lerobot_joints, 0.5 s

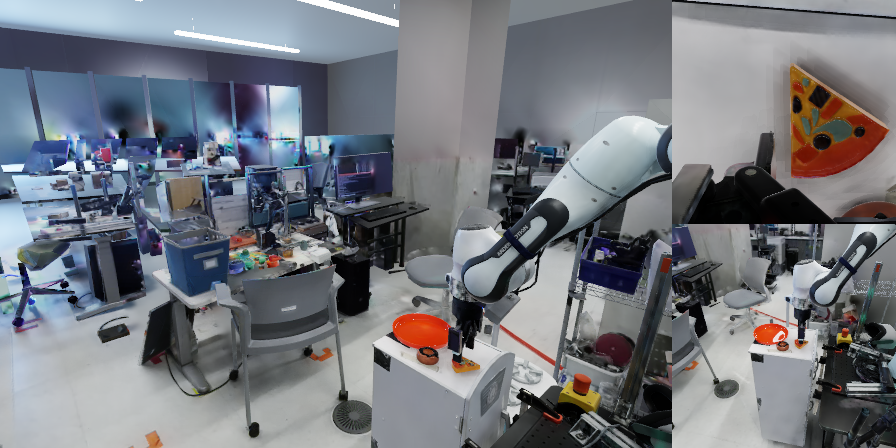R joints 15 4 -14 -143 -1 147 -9, 468 10 45, -1 -2 -100, -19 98 -1, 73. Camera -1 772 626, 77 -57 -27, -60 -80 0
{"j1.pos": 15.3, "j2.pos": 4.1, "j3.pos": -13.8, "j4.pos": -143.0, "j5.pos": -0.8, "j6.pos": 147.1, "j7.pos": -8.6, "grip.pos": 83}

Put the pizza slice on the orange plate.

{"j1.pos": 14.9, "j2.pos": 8.4, "j3.pos": -13.1, "j4.pos": -143.3, "j5.pos": 2.3, "j6.pos": 151.9, "j7.pos": -10.9, "grip.pos": 83}
